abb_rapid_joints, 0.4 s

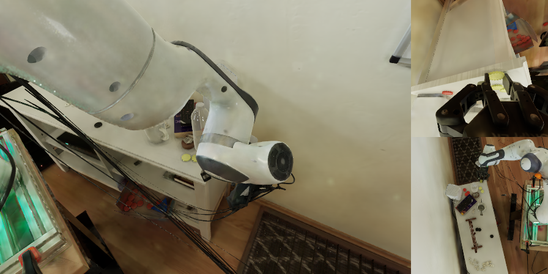R joints -66 66 26 -91 10 128 -135, 484 -281 14, 13 65 -75, -98 20 0, 30. Camera 182 -577 570, 50 52 -70, 69 -72 -4
MoveAbsJ [-66.1,66.3,25.9,-91.1,9.8,128.0,-134.8], vmax, fine, tool0;
g_MoveTo 30.3;

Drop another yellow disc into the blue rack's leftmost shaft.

MoveAbsJ [-66.3,65.7,25.9,-92.2,10.0,129.1,-134.6], vmax, fine, tool0;
g_MoveTo 0.0;
